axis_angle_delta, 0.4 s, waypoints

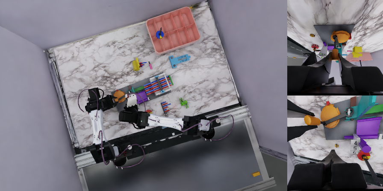R 232 150 101, 49 25 -83, 0 -96 -28, 0. L 316 210 110, 3 -30 -95, 100 8 0, 20. Camera 228 49 1462, 5 -1 -100, -29 -96 0

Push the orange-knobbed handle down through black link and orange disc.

right position: 0.0 0.0 0.0; rotation: 0.66 0.69 0.30 0.1
left position: -0.1 0.3 -1.1; rotation: 0.98 0.18 -0.07 1.4; gripper: 0.0
